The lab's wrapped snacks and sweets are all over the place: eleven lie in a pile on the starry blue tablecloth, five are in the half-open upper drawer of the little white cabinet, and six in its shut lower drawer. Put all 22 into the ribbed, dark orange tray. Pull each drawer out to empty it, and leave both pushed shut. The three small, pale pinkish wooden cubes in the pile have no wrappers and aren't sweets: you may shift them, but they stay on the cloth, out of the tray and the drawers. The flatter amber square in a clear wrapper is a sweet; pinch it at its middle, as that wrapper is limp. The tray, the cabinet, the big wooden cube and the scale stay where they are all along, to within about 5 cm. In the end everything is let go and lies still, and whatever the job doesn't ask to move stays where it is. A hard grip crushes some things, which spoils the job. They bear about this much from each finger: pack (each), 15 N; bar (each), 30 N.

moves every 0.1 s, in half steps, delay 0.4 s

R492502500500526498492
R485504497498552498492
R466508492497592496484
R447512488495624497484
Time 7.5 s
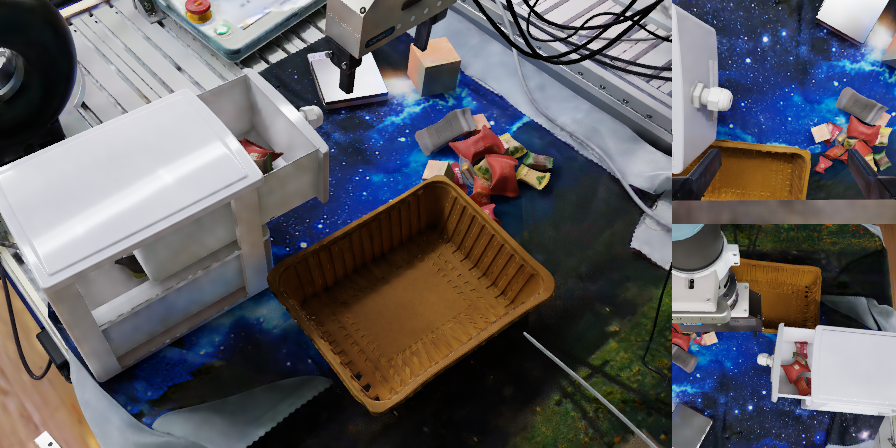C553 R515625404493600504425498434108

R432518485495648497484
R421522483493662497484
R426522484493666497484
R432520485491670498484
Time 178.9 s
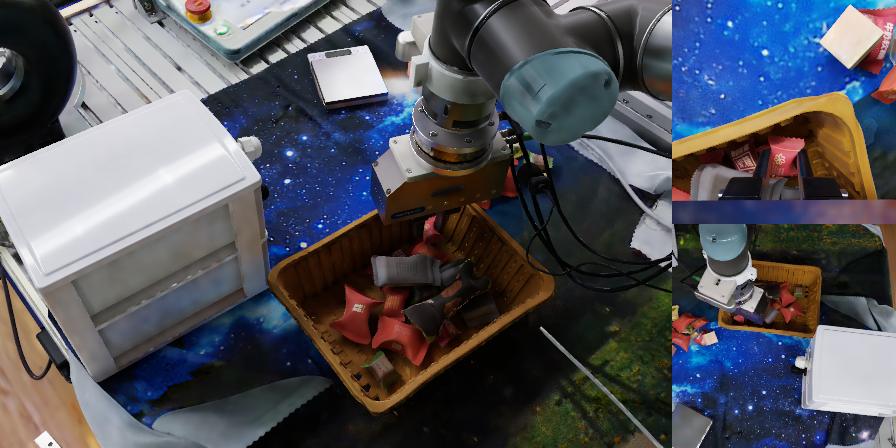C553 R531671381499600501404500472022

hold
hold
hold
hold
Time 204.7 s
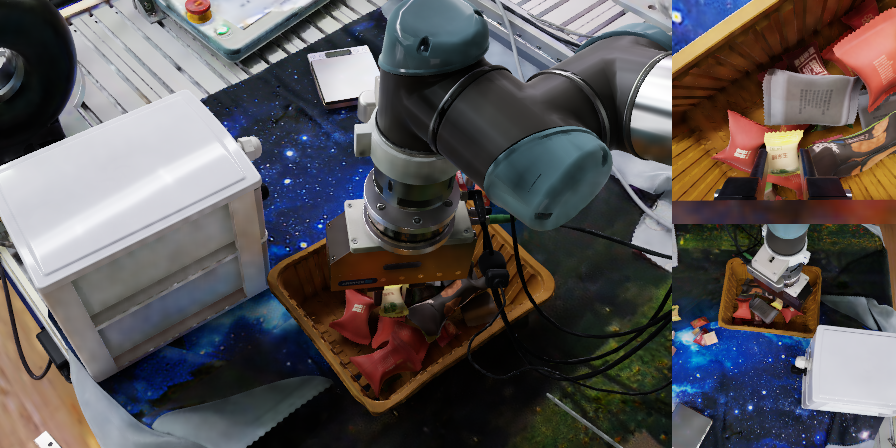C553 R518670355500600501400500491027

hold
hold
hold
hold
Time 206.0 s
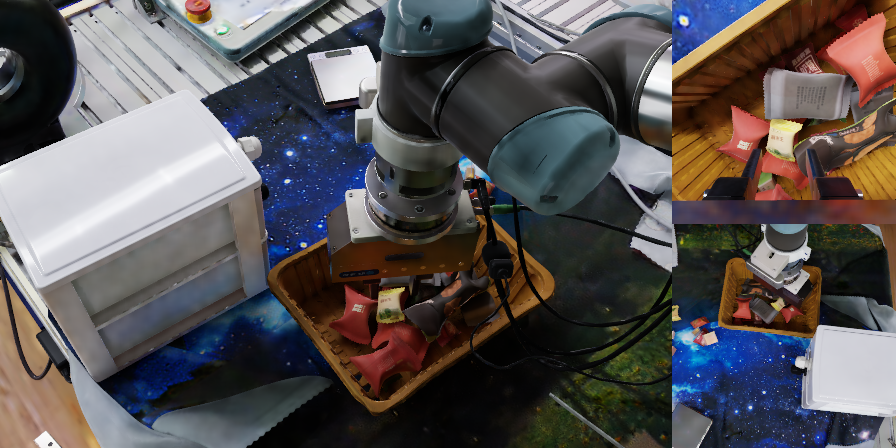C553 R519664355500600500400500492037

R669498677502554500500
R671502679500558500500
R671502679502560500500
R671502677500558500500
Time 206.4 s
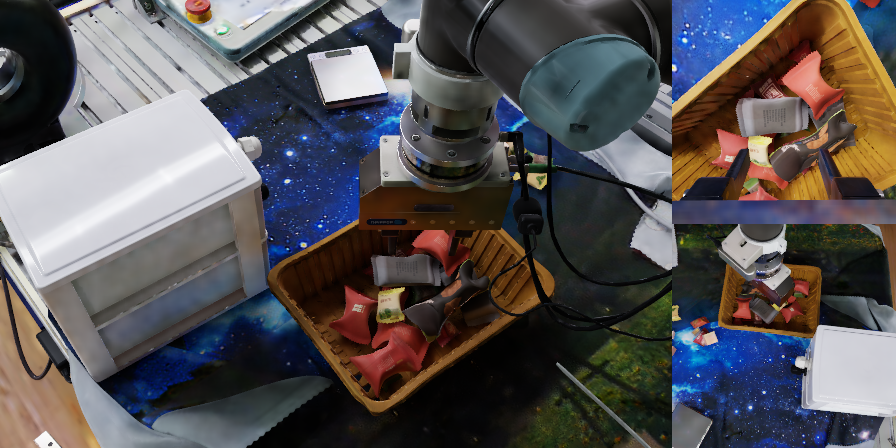C553 R528657366500600500400500505058

R663512670500556500500
R658520663500552500500
R625538629502542500500
R594554596502534500500
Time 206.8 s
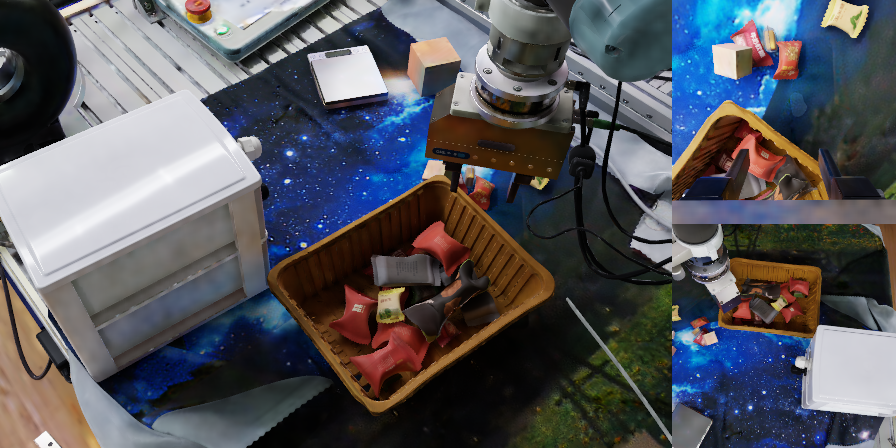C553 R548657387500600500404500528058

R553552555502522500500
R523544524500514500500
R507532507500508500500
R500520500
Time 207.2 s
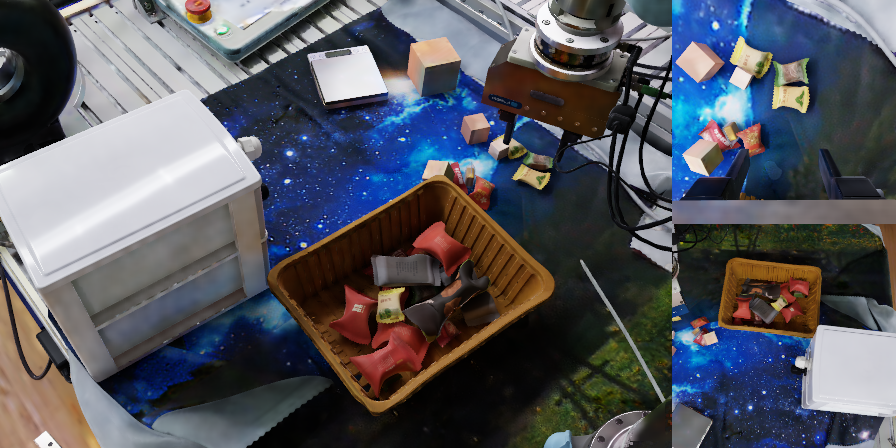C553 R566659406500600500412500548058

R500512498
R500508500
R500504500
hold
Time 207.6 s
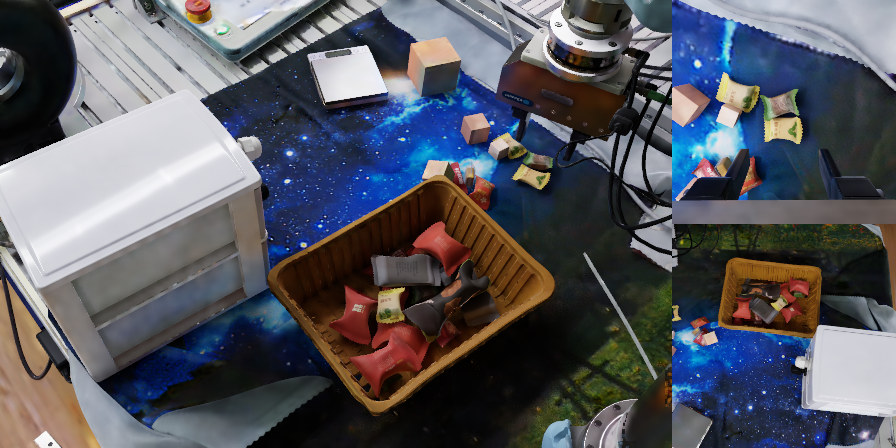C553 R571664410500600501416500554058

hold
R500534500
R500566500
R500586500
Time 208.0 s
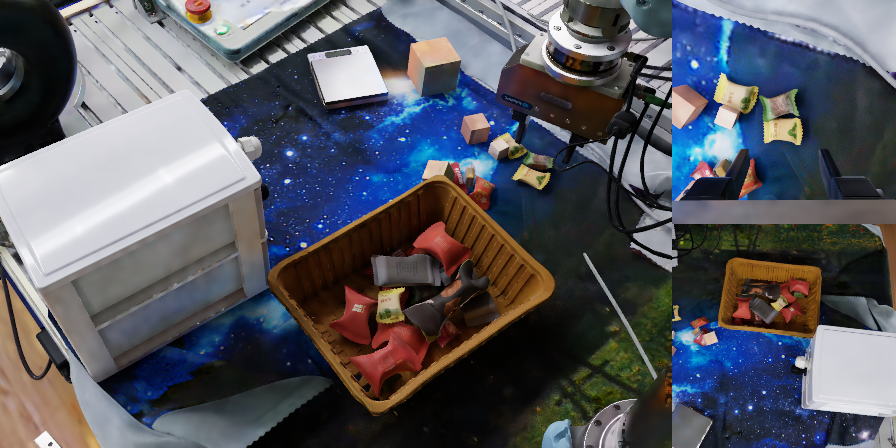C553 R571665410500600501416500555058

R500596500
R500574500
R500550500
R500528500
R500514500
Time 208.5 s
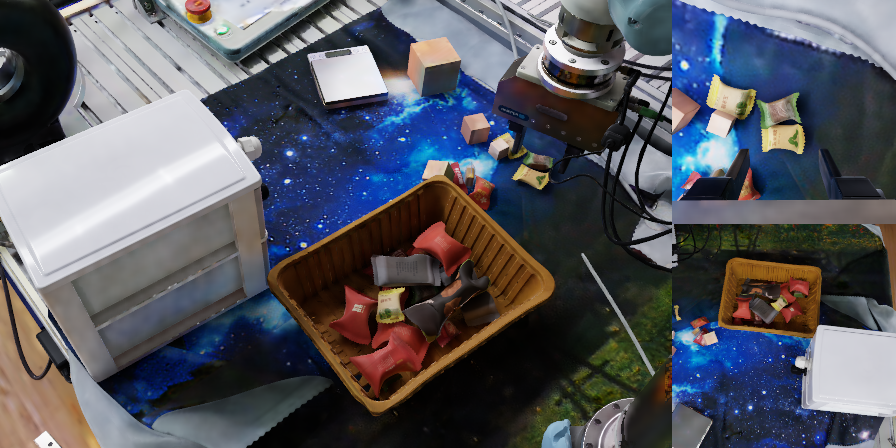C553 R571671410500600501416500555058

R500504500
hold
hold
R500496498
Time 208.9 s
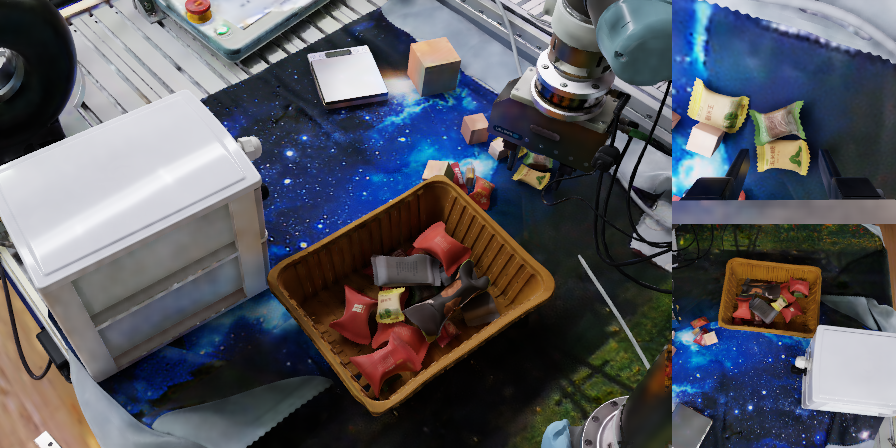C553 R571678410500600501416500555058

R499496496500500500495
R499496496500500500495
R501496496498500500490
R499490496498500500490
R500484492498500500490
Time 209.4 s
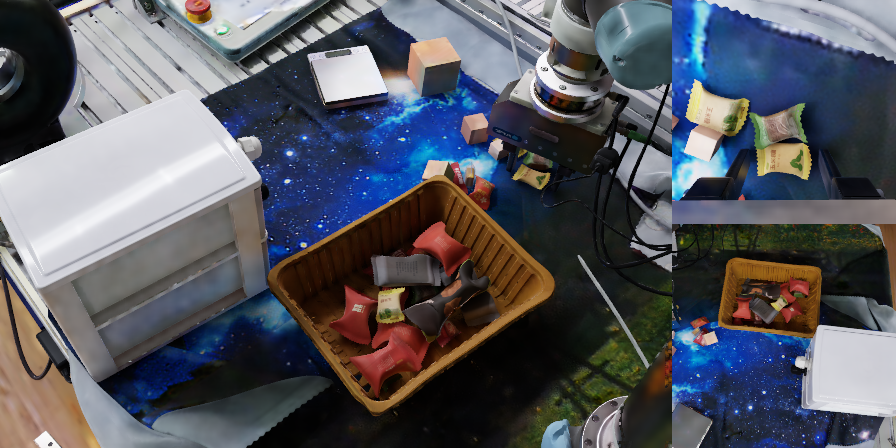C553 R570679411500600501416500555058

R500484492498500500490
R499478494498500500490
R501478494498500500490
R500480498500500500495
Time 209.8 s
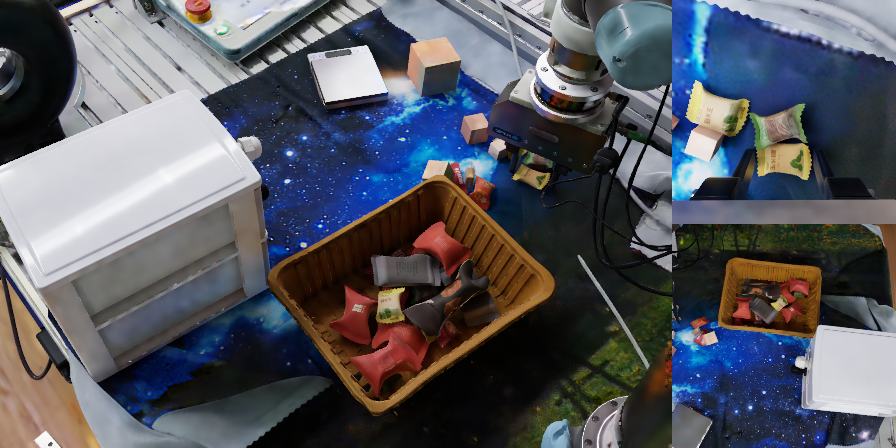C553 R571679411500600501416500555048

R500482502500500500495
R500484502502500500495
R500486502502500500505
R500486502
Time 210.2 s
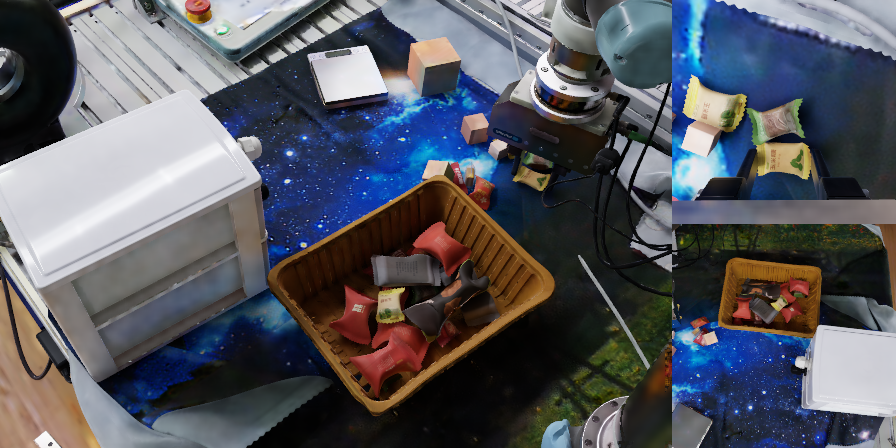C553 R570679410500600500416500555044

R500488502
R500492502
R498494502
hold
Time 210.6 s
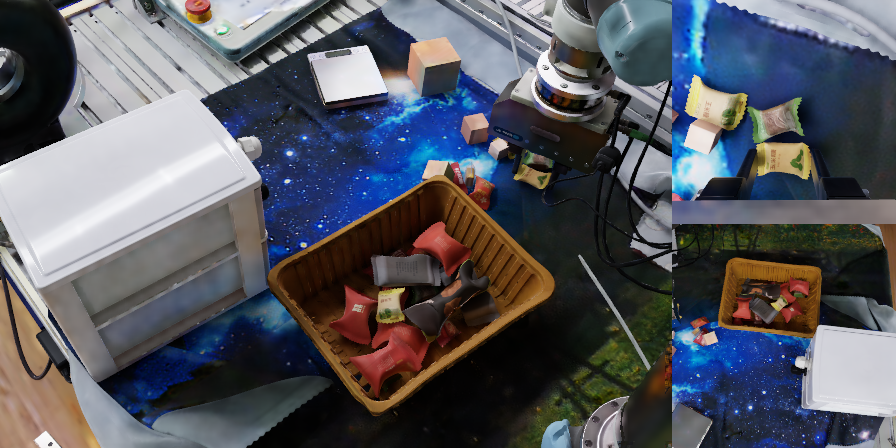C553 R571678410500600500416500555044

hold
hold
hold
hold
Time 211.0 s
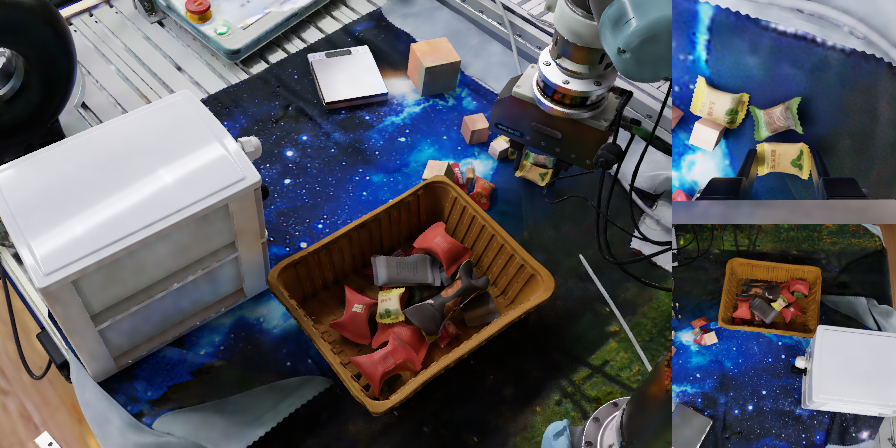C553 R571677410500600501416500555044

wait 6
R502470498
R502438498
R497402494
R493374495
R468364472
R445360449
R398392406
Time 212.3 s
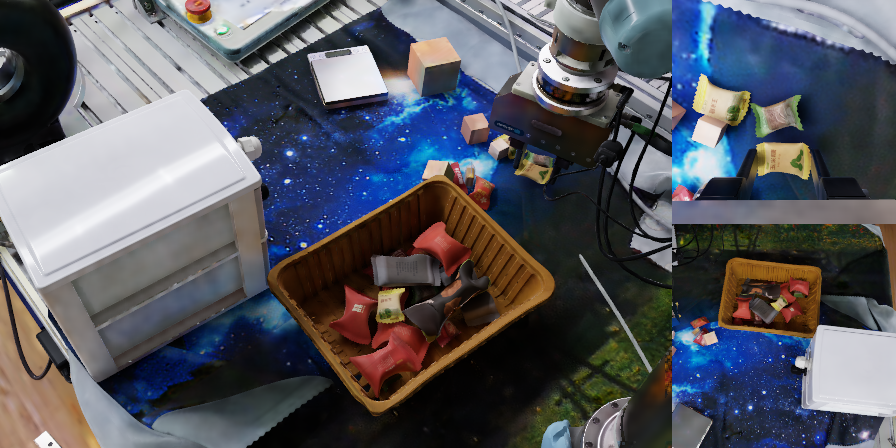C553 R570674410500600501416500555044

R360426368
R336462344
R323490332
R322502329
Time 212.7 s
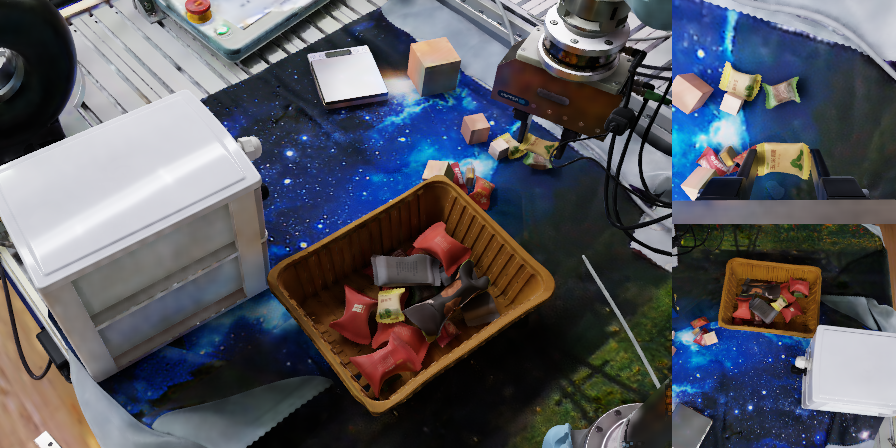C553 R567659407501600501416500555044

R325504330
R329502331
R331500333
R332504335
